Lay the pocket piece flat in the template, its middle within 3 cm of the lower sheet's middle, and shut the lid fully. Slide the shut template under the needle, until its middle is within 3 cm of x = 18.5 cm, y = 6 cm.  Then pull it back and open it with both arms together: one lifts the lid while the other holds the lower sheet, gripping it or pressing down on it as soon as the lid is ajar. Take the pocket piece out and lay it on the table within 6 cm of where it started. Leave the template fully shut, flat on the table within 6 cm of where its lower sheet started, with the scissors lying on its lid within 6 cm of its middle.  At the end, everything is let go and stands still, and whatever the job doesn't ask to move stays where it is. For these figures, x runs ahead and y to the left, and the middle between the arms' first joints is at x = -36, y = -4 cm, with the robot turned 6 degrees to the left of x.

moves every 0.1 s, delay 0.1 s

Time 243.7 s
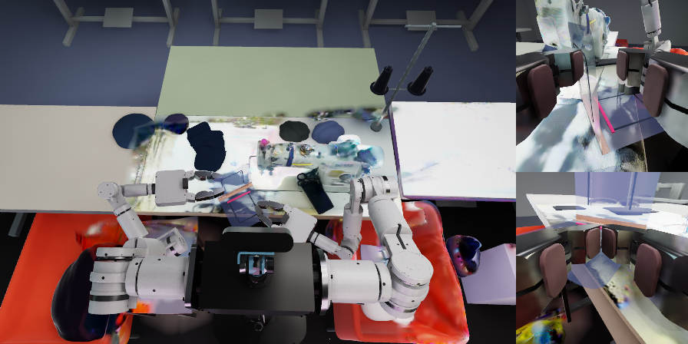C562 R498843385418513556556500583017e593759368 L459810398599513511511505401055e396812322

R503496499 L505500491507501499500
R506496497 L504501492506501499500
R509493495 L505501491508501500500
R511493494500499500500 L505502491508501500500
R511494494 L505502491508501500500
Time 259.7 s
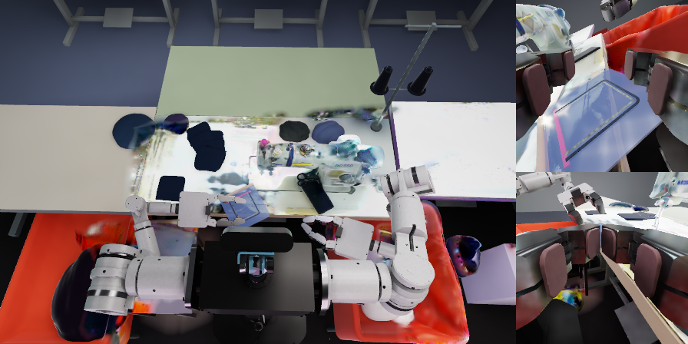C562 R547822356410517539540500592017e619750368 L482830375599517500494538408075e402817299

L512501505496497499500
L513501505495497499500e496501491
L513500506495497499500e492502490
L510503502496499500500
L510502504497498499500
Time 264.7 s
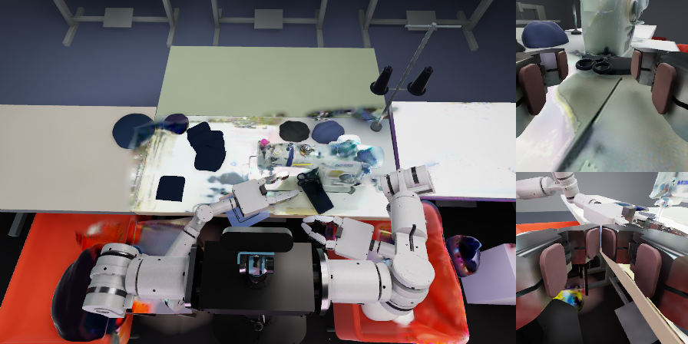C562 R547822356410517539540500592017e619750368 L540838412592515537537500407096e401819298

L506500504e491500509
L506500504e487500511
L505502502
L505500503
L505500503
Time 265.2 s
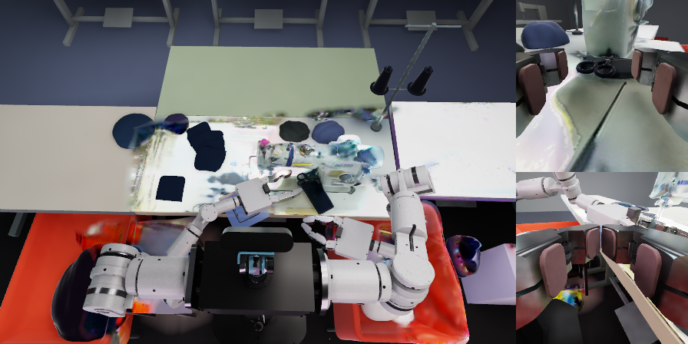C562 R547822356410517539540500592017e619750368 L543838413592515537538500407093e400819302

L504500503e492500508
L503500502e489500509
L504502500
L503500502
L502500502
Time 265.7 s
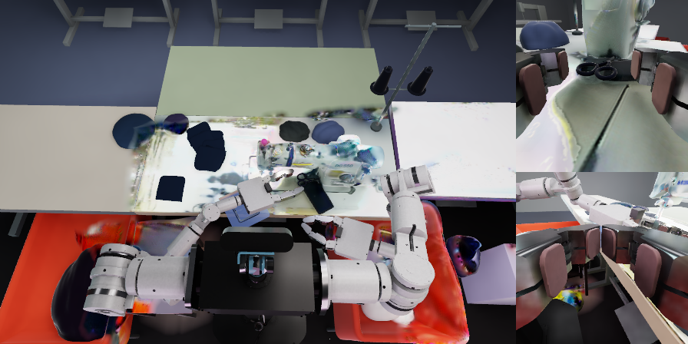C562 R547822356410517539540500592017e619750368 L545838415592515537538500407091e398818305

L502500501
L502500501e492499506
L502500501e491499507
L502501500
L502501501
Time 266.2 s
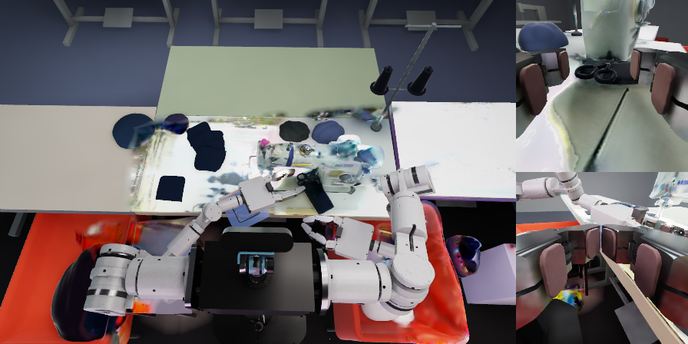C562 R547822356410517539540500592017e619750368 L546838415592515537537500407091e397818307

L502500502
L502500502
L502500501e495499505
L502500501e494499506
L502501501500500500505
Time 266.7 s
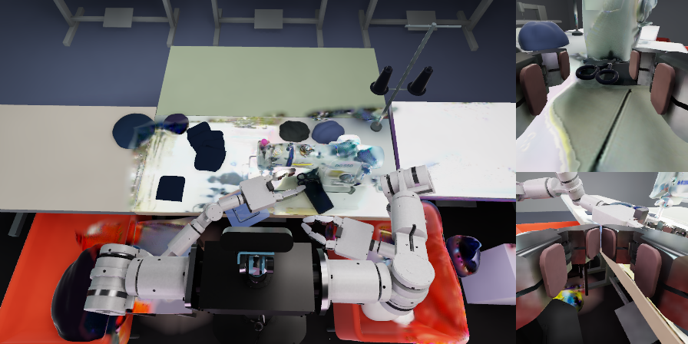C562 R547822356410517539540500592017e619750368 L548838416592514537538500407095e397818309

L502501501
hold
hold
hold
hold
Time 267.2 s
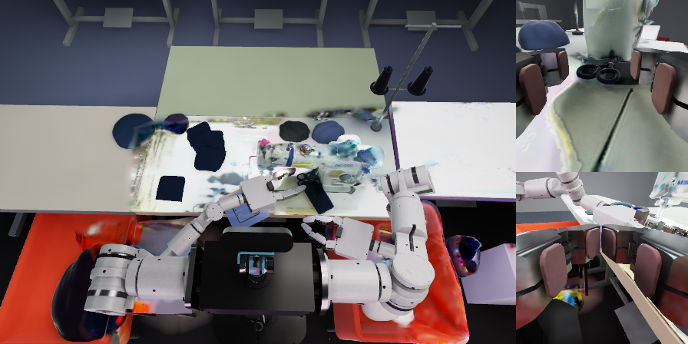C562 R547822356410517539540500592017e619750368 L548838417592515537538500407095e397818310

hold
hold
hold
hold
hold
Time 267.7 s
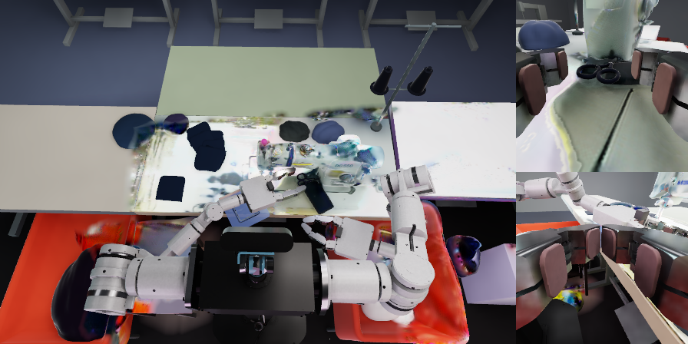C562 R547822356410517539540500592017e619750368 L548838417592515537538500407092e397818310

hold
L500500500500500500505
hold
hold
hold
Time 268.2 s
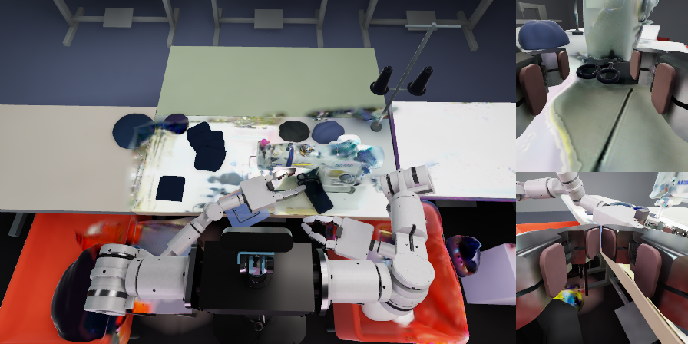C562 R547822356410517539540500592017e619750368 L548838417592515537538500407091e397818310

hold
hold
hold
hold
hold
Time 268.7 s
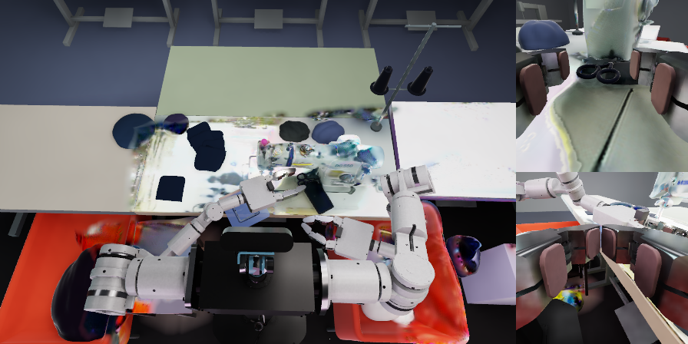C562 R547822356410517539540500592017e619750368 L548838417592515537538500407092e397818310

hold
hold
hold
hold
L500500500500500500505
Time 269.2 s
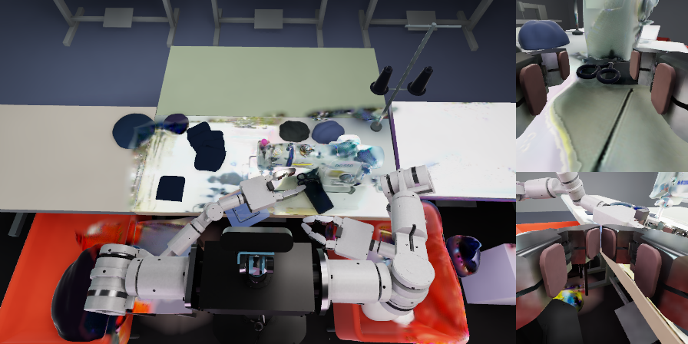C562 R547822356410517539540500592017e619750368 L548838417592515537538500407096e397818310

hold
hold
hold
hold
hold
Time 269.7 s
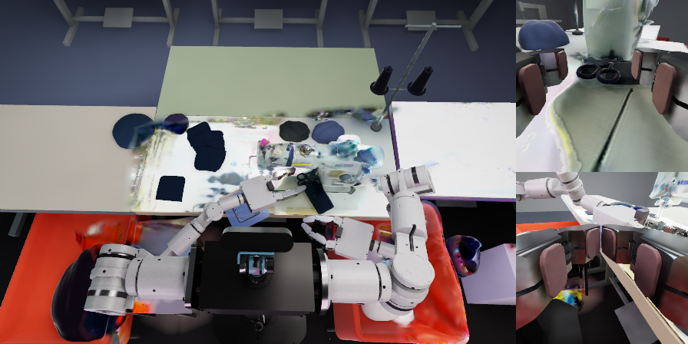C562 R547822356410517539540500592017e619750368 L548838417592515537538500407095e397818310

hold
hold
hold
hold
hold
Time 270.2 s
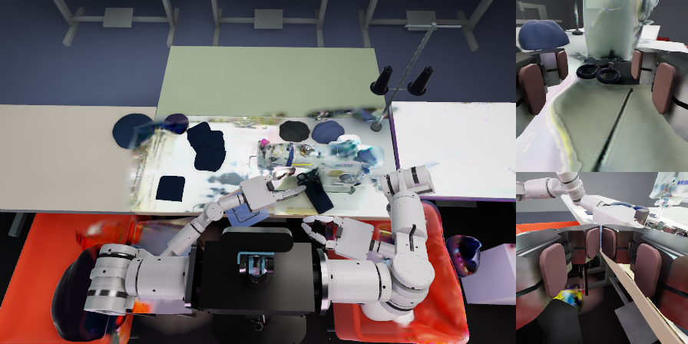C562 R547822356410517539540500592017e619750368 L548838417592515537538500407092e397818310

hold
hold
hold
hold
hold
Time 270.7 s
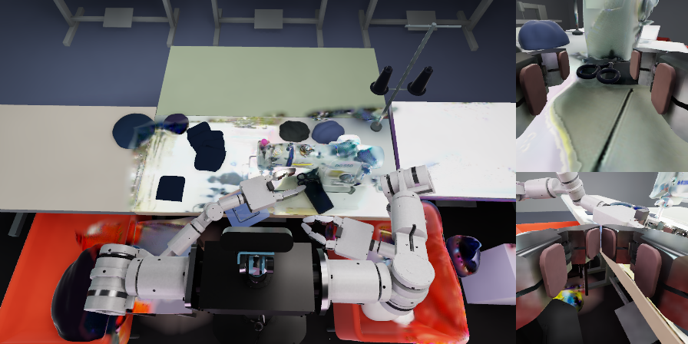C562 R547822356410517539540500592017e619750368 L548838417592515537538500407091e397818310

hold
hold
hold
hold
hold
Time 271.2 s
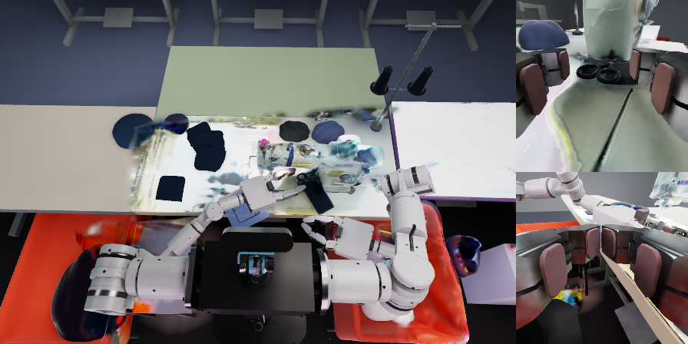C562 R547822356410517539540500592017e619750368 L548838417592515537538500407094e397818310

hold
hold
hold
hold
hold
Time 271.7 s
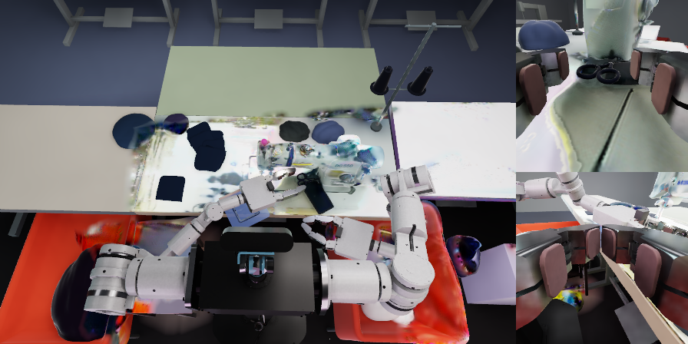C562 R547822356410517539540500592017e619750368 L548838417592515537538500407096e397818310

hold
hold
hold
hold
hold
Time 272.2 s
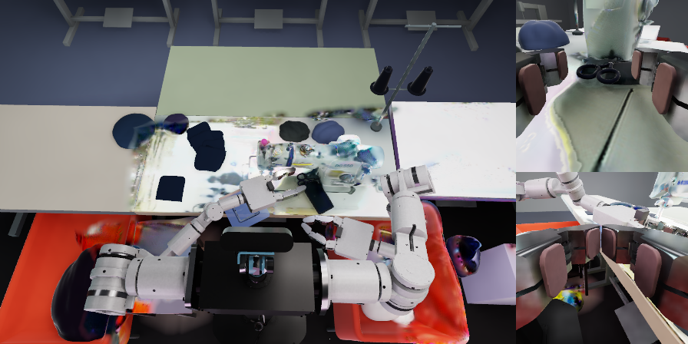C562 R547822356410517539540500592017e619750368 L548838417592515537538500407095e397818310

hold
hold
hold
hold
hold
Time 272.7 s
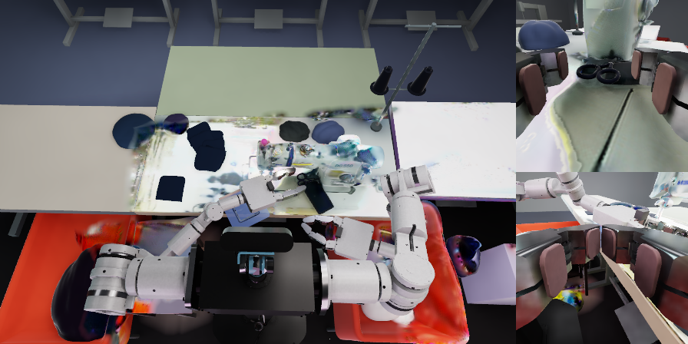C562 R547822356410517539540500592017e619750368 L548838417592515537538500407092e397818310

hold
L500500500500500500505
hold
hold
hold
